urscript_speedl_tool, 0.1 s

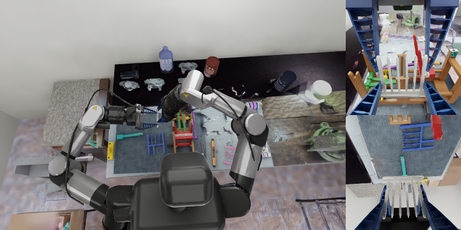R -87 861 361, -51 86 -4, 5 -2 -100, 59. L -103 898 360, 96 27 4, 5 -3 -100, 58. Camera 1133, -2 92 39, 100 2 0

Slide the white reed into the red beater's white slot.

speedl(in_tool([0.000, 0.000, 0.000, 0.00, 0.00, 0.00]), a=5) # right
rq_move(208) # right
speedl(in_tool([0.000, 0.000, 0.000, 0.00, 0.00, 0.00]), a=5) # left
rq_move(73) # left
